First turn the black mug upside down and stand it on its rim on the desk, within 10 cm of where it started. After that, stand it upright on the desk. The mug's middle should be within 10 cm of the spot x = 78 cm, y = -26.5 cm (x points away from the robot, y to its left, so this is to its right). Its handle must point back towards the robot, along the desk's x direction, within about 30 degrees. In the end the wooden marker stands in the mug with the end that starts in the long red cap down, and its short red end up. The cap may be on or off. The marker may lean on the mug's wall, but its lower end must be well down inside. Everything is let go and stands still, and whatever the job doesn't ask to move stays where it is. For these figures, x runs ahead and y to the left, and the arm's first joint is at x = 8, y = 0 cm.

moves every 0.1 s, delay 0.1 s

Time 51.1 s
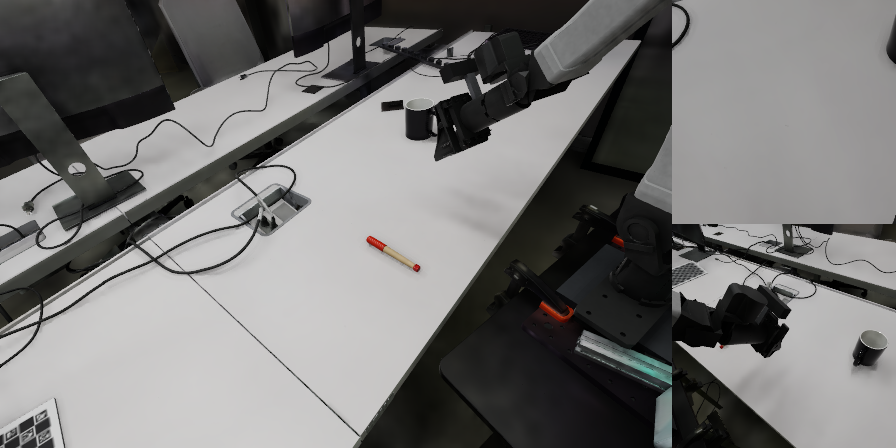C543 R541605406449565556581514557043

R490492469501502497500
R491494469501503497500
R489496462500503496500
R490494471501502497500
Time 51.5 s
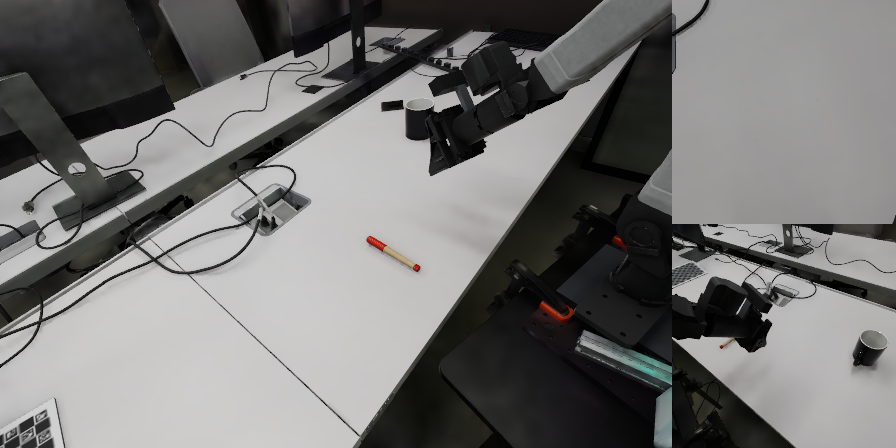C543 R537605397451568554581513557043

R491495473501503497500
R492497471502503497500
R490499464501503496500
R492497471502502498500
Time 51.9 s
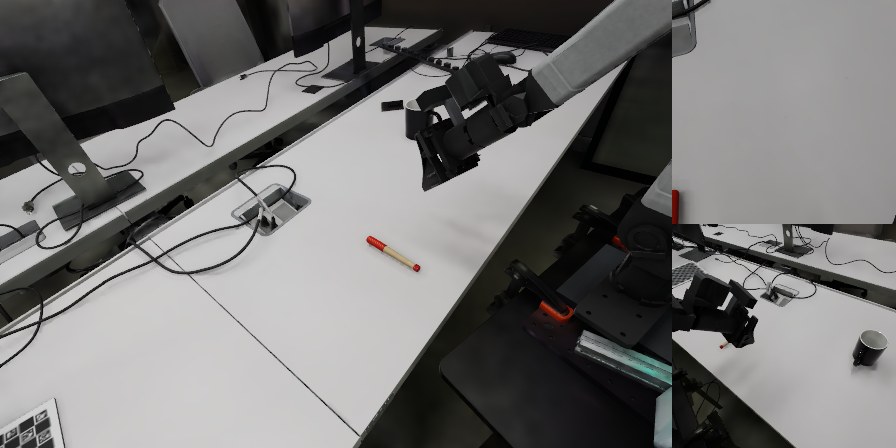C543 R532607387453571552580510558043

R492498474502503498500
R491500473503503498500
R487502468503502497500
R489499474
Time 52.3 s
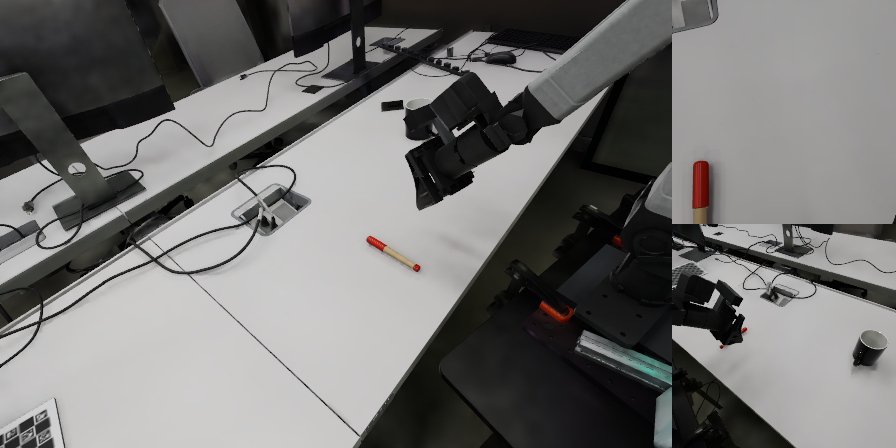C543 R528610377455574551580507560043

R491503477502501498500
R491508478502500497500
R491513475502499496500
R490515474501497496500
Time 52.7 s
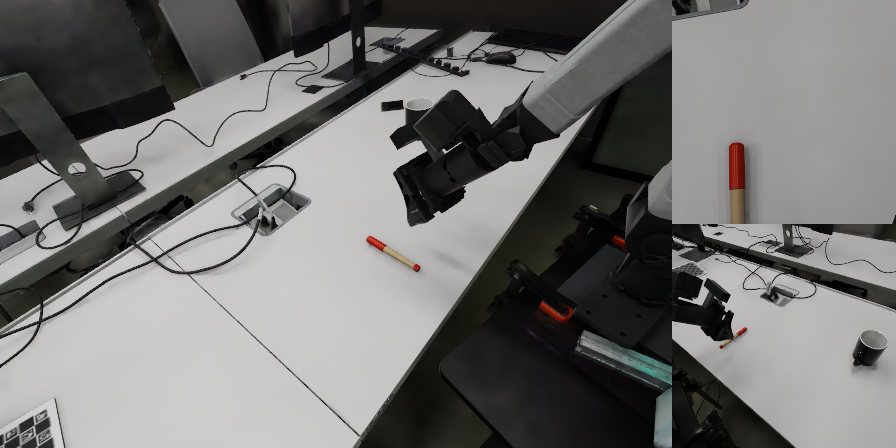C543 R522612368455575550577504563043

R494507486
R496505493503501500500
R497505496503501500500
R496507494502499500500
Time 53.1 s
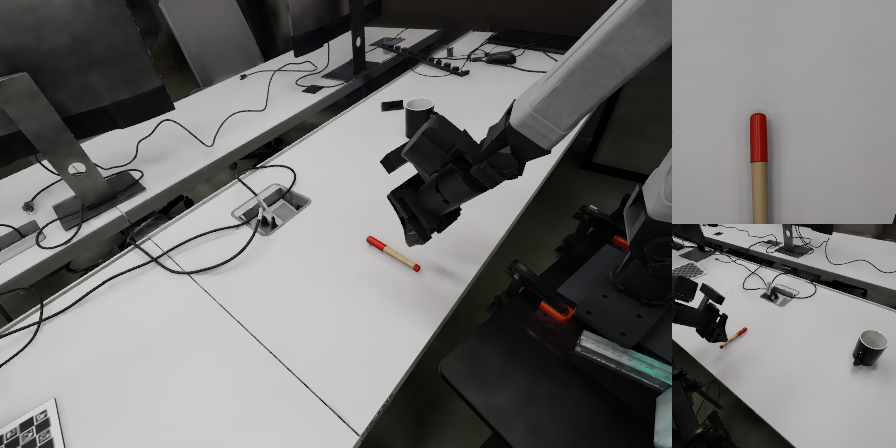C543 R521617362458578547576501565043

R497507494
R496504496502499501500
R496502496503499502500
R494501497503499502500
